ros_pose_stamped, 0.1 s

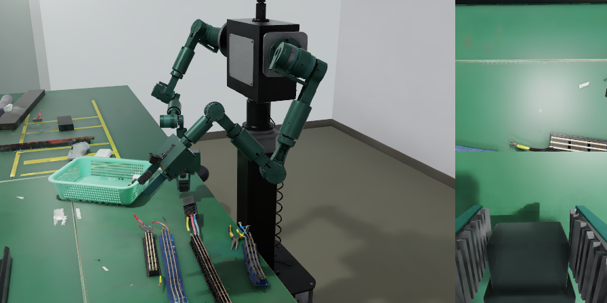R 290 -86 63, 0 -1 -100, 96 -29 0, 38. L 557 461 343, 74 0 -67, -2 -100 -2, 80. Base. Camera 795 1722 907, -34 -87 -34, -93 37 0
right_pose: {position: {x: 0.2897, y: -0.0862, z: 0.0627}, orientation: {x: 0.802, y: 0.598, z: -0.003, w: 0.003}}
right_gripper: {position: 0.0384}
left_pose: {position: {x: 0.5573, y: 0.4612, z: 0.3431}, orientation: {x: -0.914, y: 0.016, z: -0.406, w: 0.005}}
left_gripper: {position: 0.0800}
base: {forward: 0.0000, left: 0.0000, turn_left: 0.000}

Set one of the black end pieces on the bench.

right_pose: {position: {x: 0.2897, y: -0.0856, z: 0.0514}, orientation: {x: 0.801, y: 0.599, z: -0.003, w: 0.004}}
right_gripper: {position: 0.0257}
left_pose: {position: {x: 0.5574, y: 0.4612, z: 0.3430}, orientation: {x: -0.914, y: 0.016, z: -0.406, w: 0.005}}
